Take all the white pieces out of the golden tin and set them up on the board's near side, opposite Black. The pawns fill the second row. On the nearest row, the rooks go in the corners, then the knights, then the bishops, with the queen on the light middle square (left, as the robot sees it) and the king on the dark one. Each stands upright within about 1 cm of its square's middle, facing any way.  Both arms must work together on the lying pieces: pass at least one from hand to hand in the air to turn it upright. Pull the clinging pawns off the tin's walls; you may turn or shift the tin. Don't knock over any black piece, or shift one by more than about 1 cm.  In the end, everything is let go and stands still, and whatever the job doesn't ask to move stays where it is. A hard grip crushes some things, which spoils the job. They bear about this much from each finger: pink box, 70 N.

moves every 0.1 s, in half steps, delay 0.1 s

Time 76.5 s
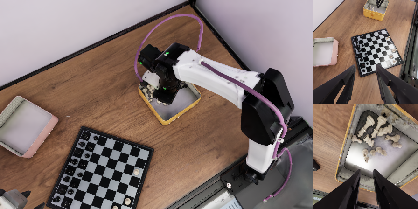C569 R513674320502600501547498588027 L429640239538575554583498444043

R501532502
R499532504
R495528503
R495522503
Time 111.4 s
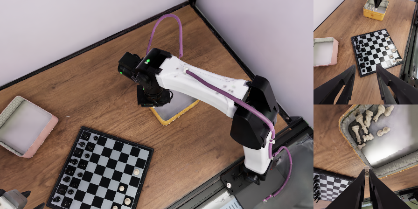C569 R501669311503600500600497507007 L429640239538575554583498444043

R476474416501502504500
R474472416503502505500
R476470420503502507500
R472470419503504507500
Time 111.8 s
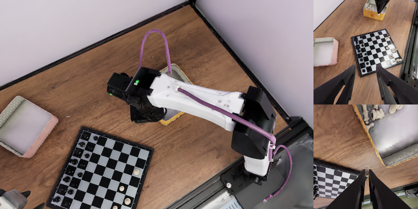C569 R496670298504600499599496509007 L429640239538575554583498444043

R472472417503504507500
R473472422503504507500
R472472419503504507500
R469472421503504507500
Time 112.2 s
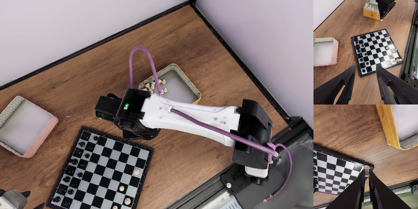C569 R491669285504600499599496511007 L429640239538575554583498444043

R468472425503504507500
R464472424501504506500
R465478422501504504500
R470488425
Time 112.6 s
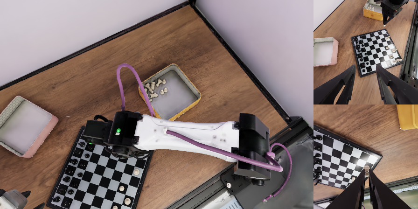C569 R485667273500600500599499512007 L429640239538575554583498444043

R474494420500502498500
R474496420
R475492424
R480514438500502498500
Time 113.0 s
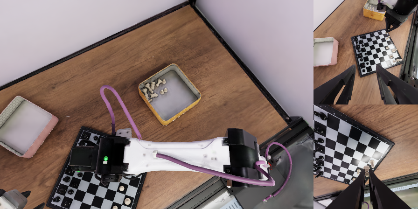C569 R480667260500600500599500514007 L429640239538575554583498444043

R490532456
R495542470
R494536482
R494534488
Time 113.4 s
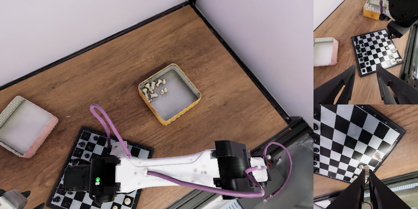C569 R478672252502600500599498514007 L429640239538575554583498444043

R497532493
R499532498
R500530498
R499526498
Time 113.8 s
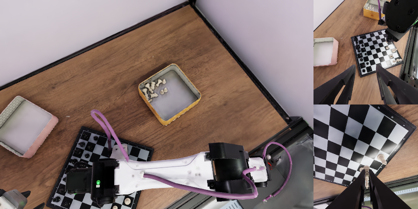C569 R477676251502600500599498513007 L429640239538575554583498444043

R499518498
R499516498
R500518498
R504522499
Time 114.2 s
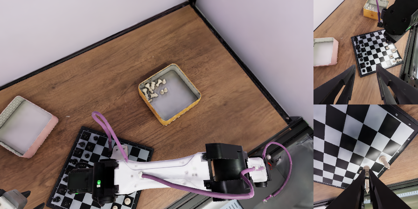C569 R477679251501600500599499513007 L429640239538575554583498444043

R504520499
R504514499
R502506499
R502504499
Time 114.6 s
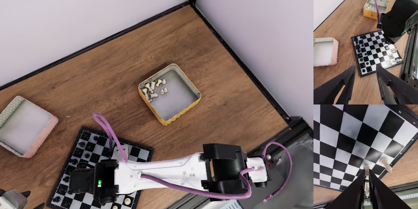C569 R477681251501600500599498513007 L429640239538575554583498444043

R504504499
R504504499
R504502499
hold
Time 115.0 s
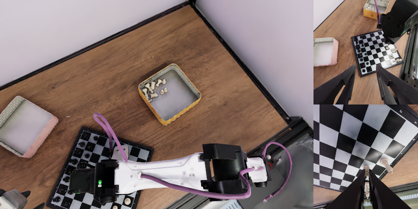C569 R477682251501600500599498513007 L429640239538575554583498444043

hold
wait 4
R500498500500500502522
R500498502500500502522
R500498500500500502516
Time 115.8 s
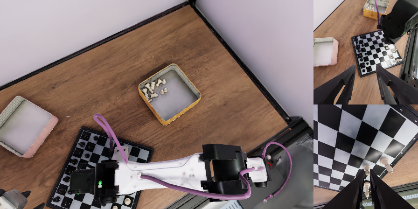C569 R477682251502600500599498513019 L429640239538575554583498444043

R498494501
R498494501
R498494500
R500474500
R500452500
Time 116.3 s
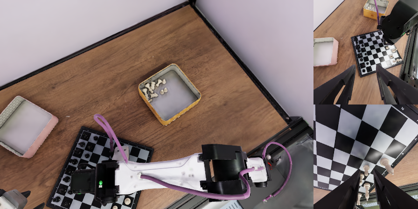C569 R477683251502600500599498513028 L429640239538575554583498444043

R505426515500504500500
R510398529500508502500
R522410554500516502500
R538432577500522502500
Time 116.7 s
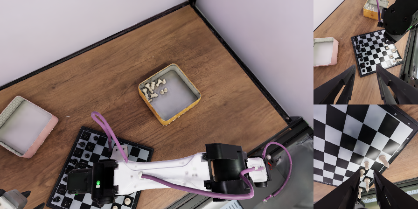C569 R477677252501600500599498512028 L429640239538575554583498444043

R543456588500524500500
R548478591500524498500
R545488587501524496500
R541490579500522498500
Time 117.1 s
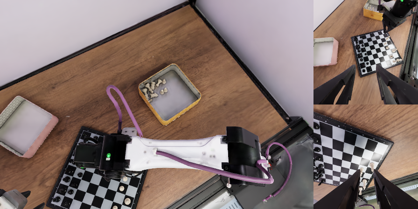C569 R483671265501600500600499500028 L429640239538575554583498444043

R536486582500522502500
R535484586501522504500
R532484583501520504500
R529484585501520506500
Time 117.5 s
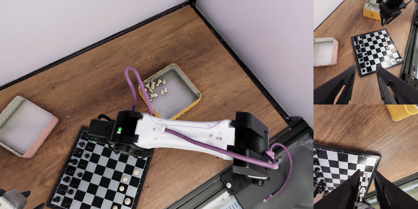C569 R489671277504600500599496487028 L429640239538575554583498444043

R531486585501520504500
R532488581501518504500
R534486584501518504500
R534486584501518504500
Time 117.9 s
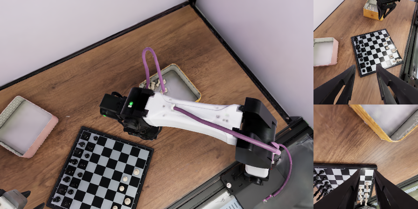C569 R494671290503600499596497473028 L429640239538575554583498444043

R533486580501516504500
R534486582501516504500
R534486584501518504500
R530486581501516504500
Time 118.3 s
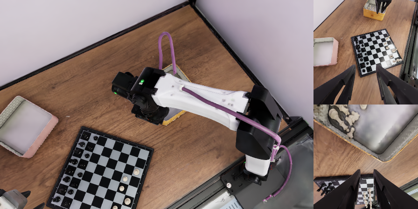C569 R500671303503600499592497462028 L429640239538575554583498444043

R529486585501518504500
R527486586501518504500
R528490583501516502500
R531500579498516500500
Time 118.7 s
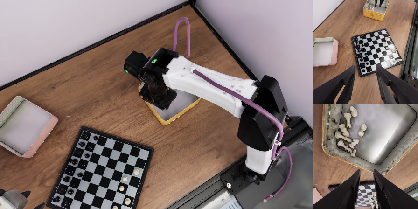C569 R505669316500600501587501451028 L429640239538575554583498444043

R533508571497514497500
R528510564495512495500
R524506555497510497500
R518504537497504497500
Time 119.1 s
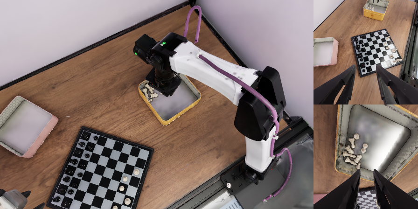C569 R509669327499600501582501442028 L429640239538575554583498444043

R517510524497502497500
R514516520497502497500
R511520521
R509522523
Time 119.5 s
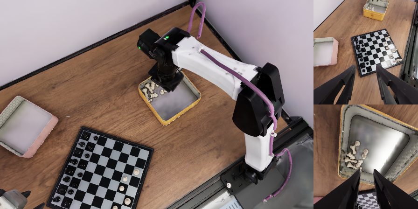C569 R511670330500600501580501440028 L429640239538575554583498444043

R509524523497502497500
R507522524
R505520524
R504516526500502500500
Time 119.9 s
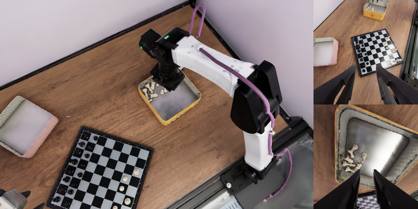C569 R513672331502600499578498438028 L429640239538575554583498444043

R501512521
R500508518
R498506516
R499506514
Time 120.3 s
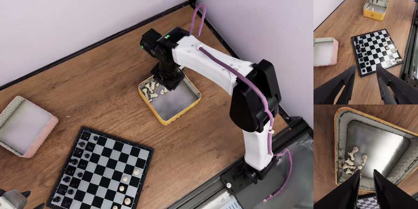C569 R513673333501600499578499437028 L429640239538575554583498444043

R499506514
R501506515
R501506513
R500502508
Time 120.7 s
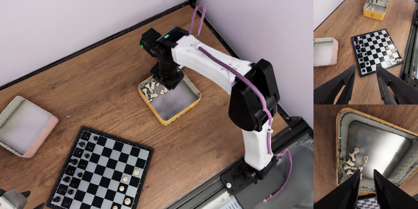C569 R513674334501600499578499437028 L429640239538575554583498444043

R499498504
hold
hold
hold
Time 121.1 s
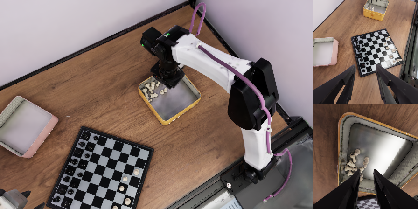C569 R513674335501600500578499437028 L429640239538575554583498444043

hold
R500518498
R500532498
R502534499
R505542495
R503542495
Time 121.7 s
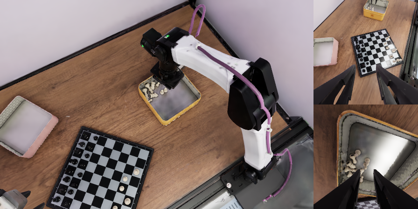C569 R513676335501600500578499438028 L429640239538575554583498444043

R505538495
R505536495
R506534493
R506530493
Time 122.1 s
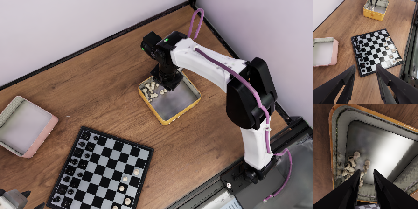C569 R513680335501600500578500438028 L429640239538575554583498444043

R506532491
R506534493
R506532491
R506528491
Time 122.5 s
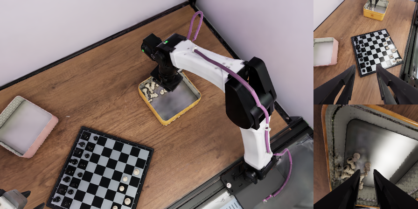C569 R513682335500600501578500438028 L429640239538575554583498444043

R506520491
R506516491
R509516490
R509516490
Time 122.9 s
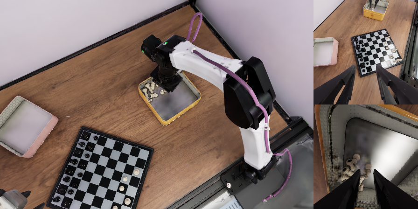C569 R513683335500600501578500438028 L429640239538575554583498444043

R507514489
R503508495
hold
hold
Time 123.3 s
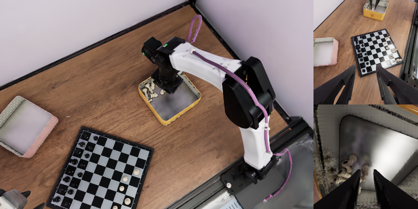C569 R514685334502600499578498438028 L429640239538575554583498444043

hold
hold
R500500498500500500477
R500500498500500500477
R500500498500500500487
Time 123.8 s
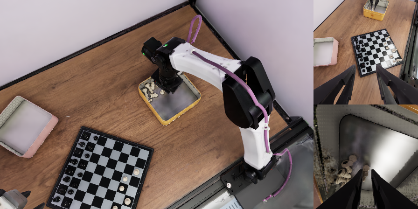C569 R514685334502600499578498438013 L429640239538575554583498444043

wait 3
R500480500
R502460500
R500426500
R500392502
R483378476501490502500
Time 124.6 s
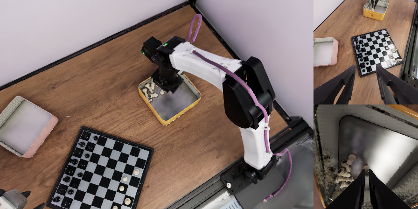C569 R514683334502600499578497438007 L429640239538575554583498444043

R476380443501482502500
R473410414500474500500
R462430399501466502500
R462448407501468502500
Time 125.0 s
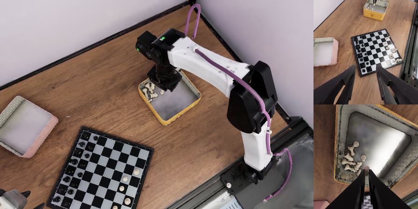C569 R510672328502600499582497443007 L429640239538575554583498444043

R470464411501468502500
R471470415501470502500
R470472417501470502500
R462466417503470507500
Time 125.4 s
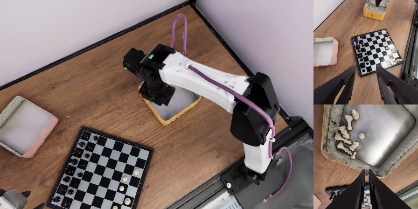C569 R504670314504600498590495457007 L429640239538575554583498444043

R459466419504470507500
R463468421504472507500
R461468419504470509500
R459468419504470509500
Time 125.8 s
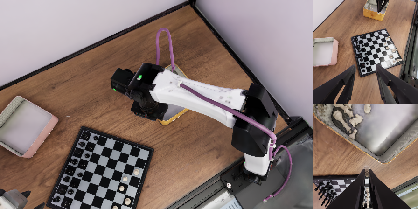C569 R499670301505600498596495471007 L429640239538575554583498444043

R461468423504470509500
R459468423504470509500
R457468420502470509500
R456468424502472509500
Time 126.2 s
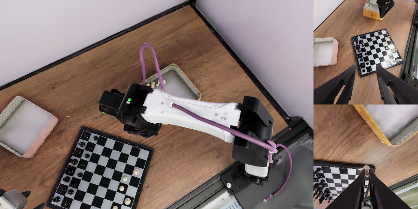C569 R493670288505600499599495486007 L429640239538575554583498444043

R452468423502470511500
R453472421502470509500
R459482423501470504500
R464510434500474502500
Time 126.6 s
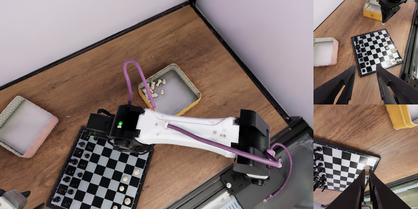C569 R487668276501600500600499500007 L429640239538575554583498444043

R473530448500480500500
R478540464500484500500
R481532475500490502500
R485532484501492504500
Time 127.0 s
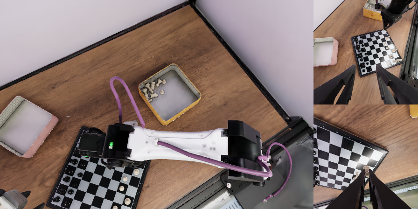C569 R484672268503600500599497510007 L429640239538575554583498444043

R488530491501494504500
R491528496
R489522495
R489520495
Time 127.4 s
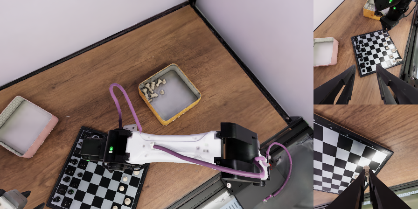C569 R484677267503600500599497511007 L429640239538575554583498444043

R491514496
R491514496
R491514496
R493518494
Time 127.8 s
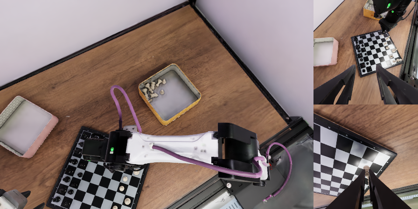C569 R483679267502600500599498511007 L429640239538575554583498444043

R493516494
R493510494
R493504494
R493500494
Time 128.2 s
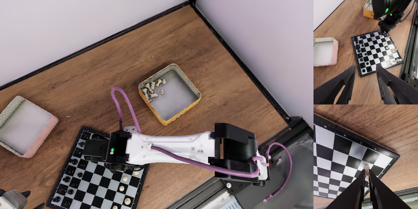C569 R483682267502600500599498511007 L429640239538575554583498444043

R495500495
R497500495
R497500495
R497500497
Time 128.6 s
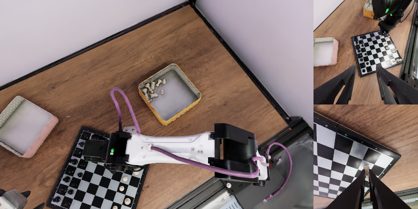C569 R483682267502600500599498512007 L429640239538575554583498444043

hold
hold
R498498501
R498496501
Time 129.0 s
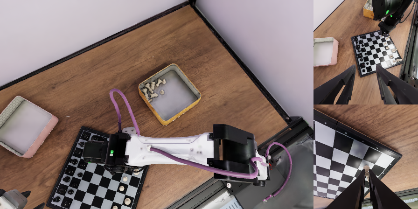C569 R482682266502600500599498513007 L429640239538575554583498444043

R498496501
R498496501
R498496501
R498496501
R498496501
R498496501
R498496501
R498496501
R498496501
R498496501
R498496501
R498496501
R498496501
R498496501
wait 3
R500498500500500500522
R500498500500500500522
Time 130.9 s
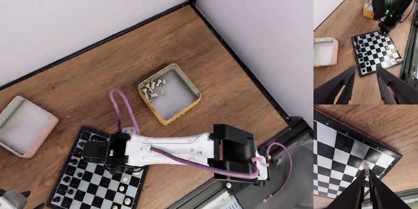C569 R482682266502600501599498513009 L429640239538575554583498444043

R500500500500500500516
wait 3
R500480498
R500460500
R507432514500496500500
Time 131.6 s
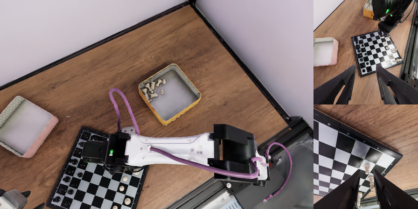C569 R481681266501600501599499513028 L429640239538575554583498444043

R520414529499492498500
R541432553499482494500
R553448574499476494500
R557470579499472494500
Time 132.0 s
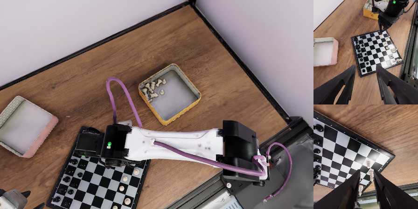C569 R481672271499600501598501517028 L429640239538575554583498444043

R557484579499468494500
R558496575499464494500
R555500570499462494500
R554498574499462496500
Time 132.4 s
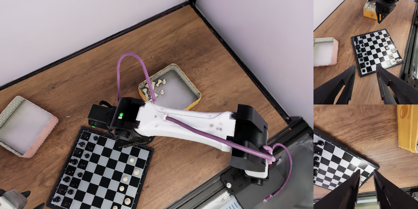C569 R487670285500600501596500529028 L429640239538575554583498444043

R550496575499460496500
R547494573499462498500
R547494573499462498500
R547494573499460498500
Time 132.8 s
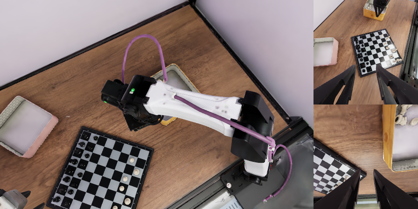C569 R493670298501600501591499543028 L429640239538575554583498444043

R545494570499462498500
R545494572499462498500
R542494574499462498500
R538496573499462498500
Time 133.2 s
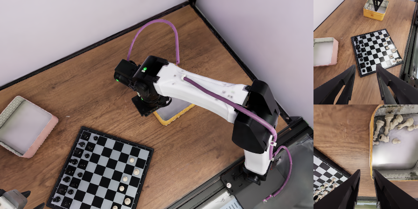C569 R499669310500600502583499556028 L429640239538575554583498444043

R538502573499462498500
R536512564495464495500
R534518555496466493500
R529518544494470492500
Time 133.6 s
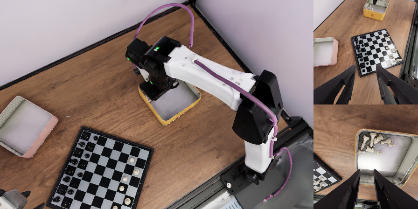C569 R504667323498600504574499567028 L429640239538575554583498444043

R521516525493478494500
R515520516493482494500
R514526509493488494500
R512530509495490495500
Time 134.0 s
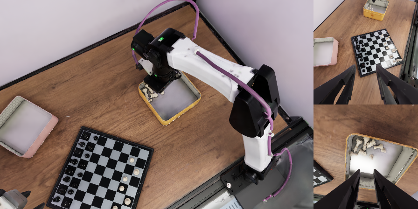C569 R507668328499600504567498574028 L429640239538575554583498444043

R512532509495492497500
R512532511495494497500
R512534511495494497500
R510538511495494497500
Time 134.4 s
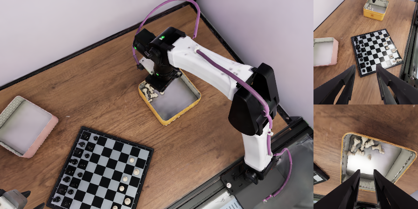C569 R508669330500600503564498577028 L429640239538575554583498444043

R508536508495496497500
R507532504495496497500
R506528499495498497500
R505526497495500497500
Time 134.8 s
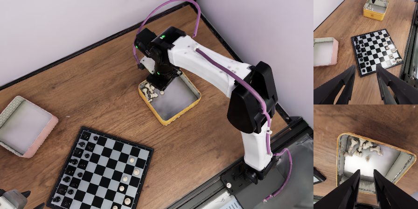C569 R508671332500600503562497578028 L429640239538575554583498444043

R505524497495500497500
R507524497495500497500
R507522496495500497500
R505516495
